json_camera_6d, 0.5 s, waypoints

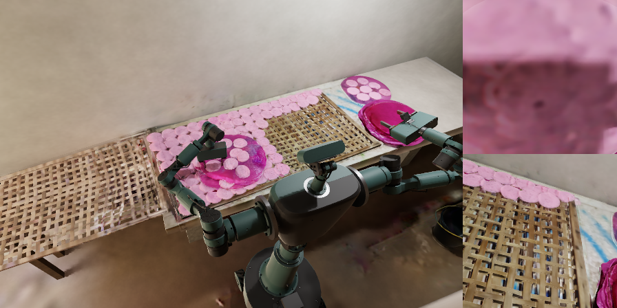R 694 -155 1172, -35 -47 81, 84 -54 5, 79. L -94 55 1436, 6 64 77, 99 -16 6, 83. Camera 1182, 0 -65 -76
{"right": {"position": [0.694, -0.155, 1.172], "rotation": [-0.409, -0.702, -0.583, 0.843, -0.535, 0.054], "gripper": 0.079}, "left": {"position": [-0.094, 0.055, 1.436], "rotation": [-0.158, -0.752, 0.640, 0.986, -0.159, 0.057], "gripper": 0.083}}

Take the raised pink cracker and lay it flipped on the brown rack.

{"right": {"position": [0.694, -0.155, 1.172], "rotation": [-0.409, -0.702, -0.583, 0.843, -0.536, 0.054], "gripper": 0.080}, "left": {"position": [-0.094, 0.054, 1.435], "rotation": [-0.160, -0.759, 0.632, 0.986, -0.158, 0.059], "gripper": 0.074}}
